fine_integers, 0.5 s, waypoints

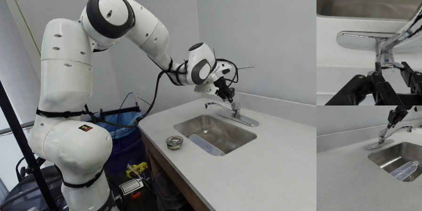R 718 102 135, 53 -1 -85, 1 100 0, 36. Camera 69 -427 430, 40 86 -32, 87 -47 -17
71751,10208,13504,106,25859,-44,3611

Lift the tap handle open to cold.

76333,8552,15828,-1361,29484,2467,0
